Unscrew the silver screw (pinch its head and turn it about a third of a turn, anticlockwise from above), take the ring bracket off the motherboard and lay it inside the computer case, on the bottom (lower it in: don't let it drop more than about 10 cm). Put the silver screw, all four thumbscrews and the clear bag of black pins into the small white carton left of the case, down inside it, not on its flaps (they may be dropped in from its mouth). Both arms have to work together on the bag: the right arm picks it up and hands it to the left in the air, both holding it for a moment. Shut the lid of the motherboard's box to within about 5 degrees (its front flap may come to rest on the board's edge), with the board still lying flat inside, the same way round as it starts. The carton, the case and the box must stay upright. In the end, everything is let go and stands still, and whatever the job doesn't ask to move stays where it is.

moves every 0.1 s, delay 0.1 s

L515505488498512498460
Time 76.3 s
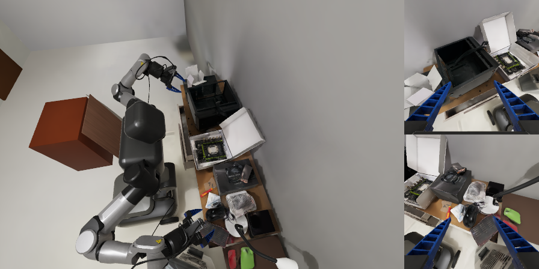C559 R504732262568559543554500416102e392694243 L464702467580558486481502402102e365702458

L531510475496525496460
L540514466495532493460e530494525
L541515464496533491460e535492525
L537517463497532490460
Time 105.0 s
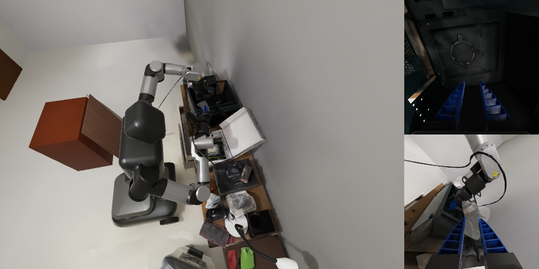C559 R502711429503512599558419508029e493721295 L495749471510599489517487402035e424674472

L493440478490513485500
L492442476490513484500
L493442474491512484500
L496445470492512483500
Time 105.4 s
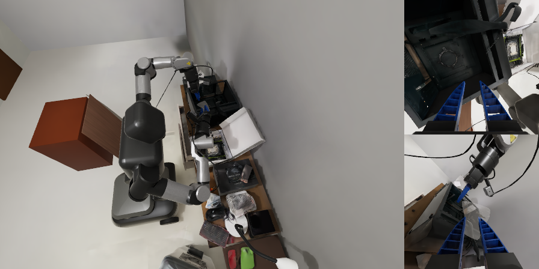C559 R502711429503512599558419508029e493721295 L492725461527592471494471404035e410668472

L498447465492512482500
L504457457493510484500
L510465450494509485500
L517490450496507489500e499493497
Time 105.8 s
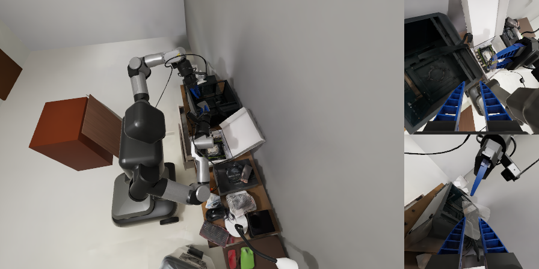C559 R502711429503512599558419508029e493721295 L493704442543578454469465412035e402666471

L521509455498505493500e507495499
L515525469
L512524480
L506515491
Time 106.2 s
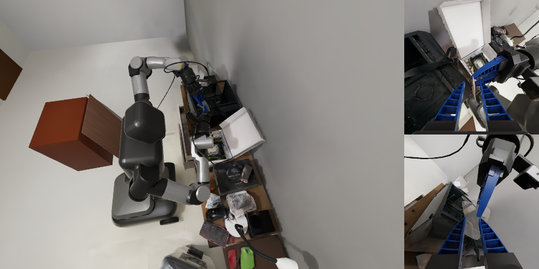C559 R502711429503512599558419508029e493721295 L501708429547574451463466413035e404665471

L501507496
hold
hold
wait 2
L499501500500499501465
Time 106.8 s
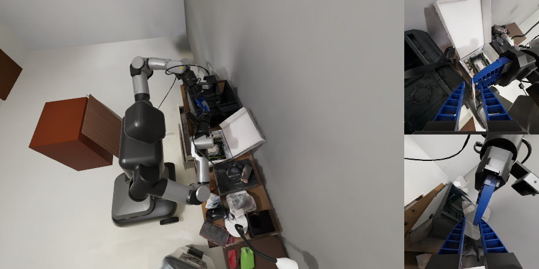C559 R502711429503512599558419508029e493722295 L502710428546574451463466414035e406666471

L499501500500499501465
L499500500500500500479
L499500499500501500494
L499500499500500500494
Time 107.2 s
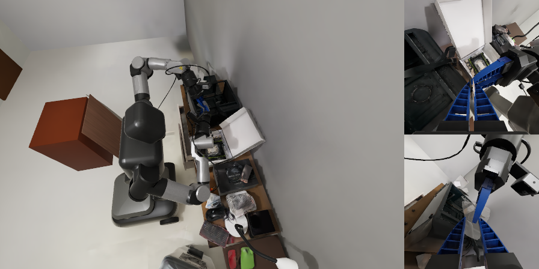C559 R502711429503512599558419508030e493722295 L502710428546574451464466413007e406666471

L500500499500500500494
hold
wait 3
R500500500500500500538
R500500500500500500538
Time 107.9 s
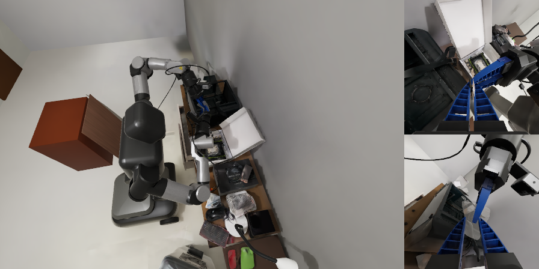C559 R502711429503512599558419508034e493721295 L501710428546574451464466413007e405666471

R500500500500500500532
R500500500500500500512
hold
hold
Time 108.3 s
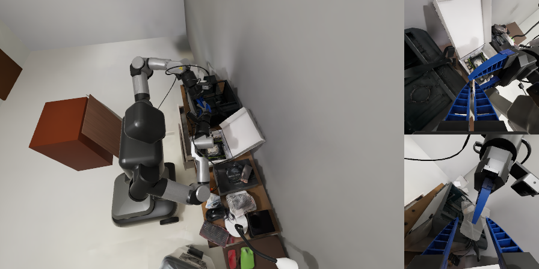C559 R502711429503512599558419508066e493721292 L501710428546574451463466413007e404665471

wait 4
R500498484 L491486512501501499494
R500496468 L482473522502502497494
R511498455498503505500 L479470536509506490494
R518499450496504510500 L479476545516511486494
R526501449496506513500 L483486550519514486494
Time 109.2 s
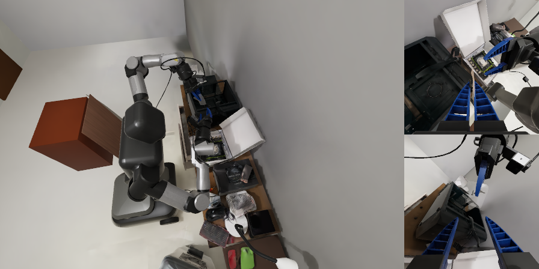C559 R504710413504515599565425509066e491718280 L493700442550575456451483415007e397664469

R532501451496508514500e489491461 L488493550521516487494
R535504454496511517500e487495469 L493501550522518489494
R537503457496512518500 L496504550523519491494e502495498
R539505459497513518500 L499508549523519494494e509495500
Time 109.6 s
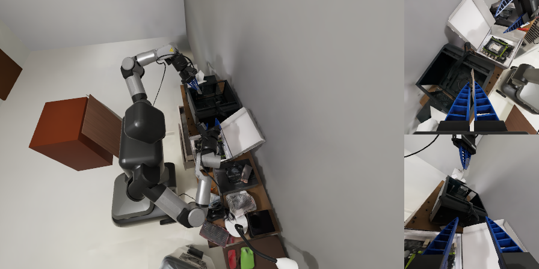C559 R515711397511522597580440504066e488714267 L490699460553577466431516429007e393664468

R543506460498514518500 L500511549524519496494
R542508461499514519500 L503512548524520496494
R543507461499515519500 L503512548524520497494
R543507462500515518500e493499490 L502512548525520500494
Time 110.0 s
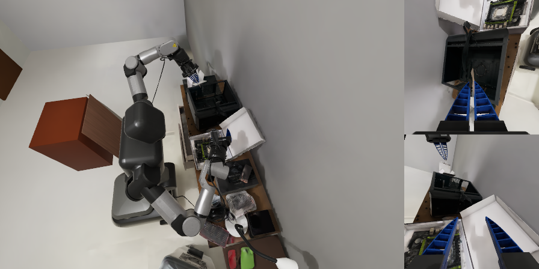C559 R533714380524529593593467486066e484710259 L491703483551584482416545469007e399664469

R544507463501515518500e494501493 L502511547525521501494
R545509467503516519500 L503508546525521502494
R546511469503516519500 L502508547526521503494
R548514477504516519500 L502508545526522505494
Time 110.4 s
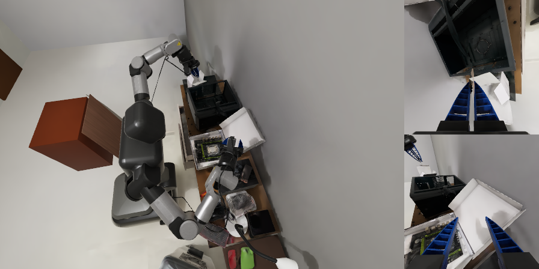C559 R549717368534534588594490468066e483709258 L491707501546589498412546510007e406666471

R550514483506516519500 L501510546525521507494
R547518495506515519500 L500514544523521510494
R545520502507514519500 L498517543522521512494
R535516508506511514500 L497525539518522515494
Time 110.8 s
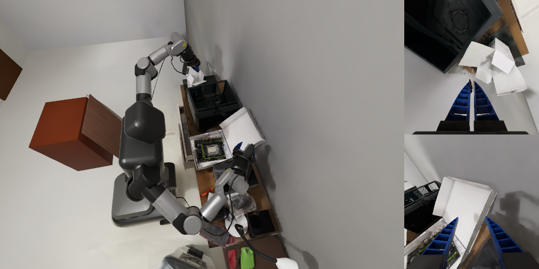C559 R568723362543537582583518448066e487709263 L491711521538591518418524552007e414669472

R526514508504509511500 L495533538515521518494
R514506506502504505500 L493543528509517518494e535522500
R505501502e502504507 L491548520505515517494e531523499
L490547507501508510494
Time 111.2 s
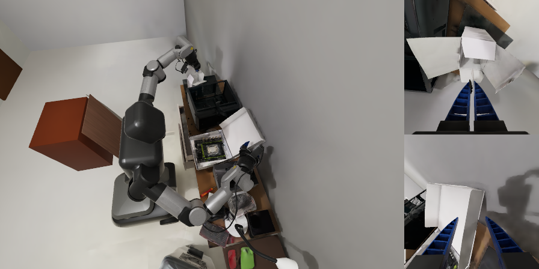C559 R577728364546539580575531442066e491710270 L488725535522593528436493576007e425675473

L490540497
L490524497
L493510499
hold
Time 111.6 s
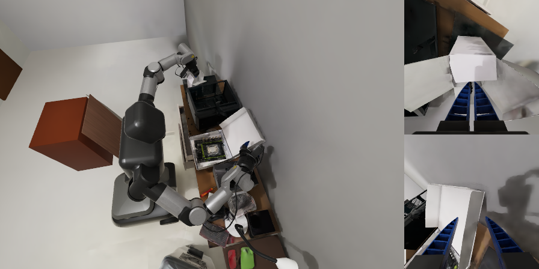C559 R577727364546539580575531442066e491711271 L485737536518594527439489579007e423679474

hold
hold
hold
L500501500500500500518
L500500500500500500518
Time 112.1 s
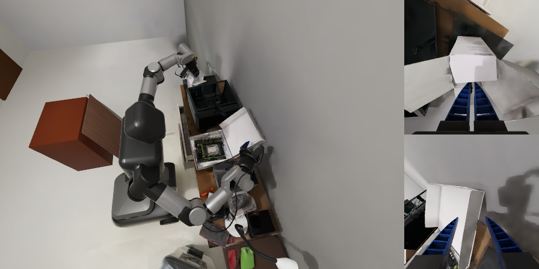C559 R577727364546539580575531442066e491711271 L485738535518594527439489579008e423679474

L499500500500500500513
hold
hold
hold
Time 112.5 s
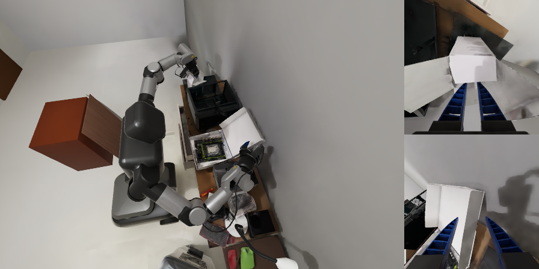C559 R577727364546539580575531442066e491711271 L485738535518594527439489579023e423678474

hold
hold
hold
L498481496
L495461492500501499500
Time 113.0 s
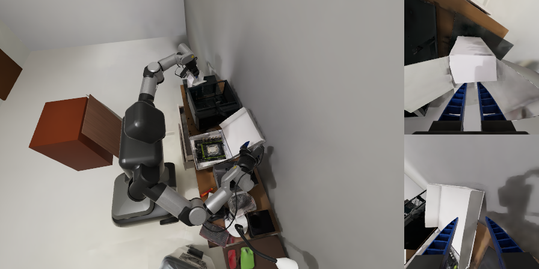C559 R577727364546539580575531442066e491711271 L485737535518595527439489579023e422677474

L490458475500504497500
L483467458500506498500
L473482448500508502500
L471490445499508504500
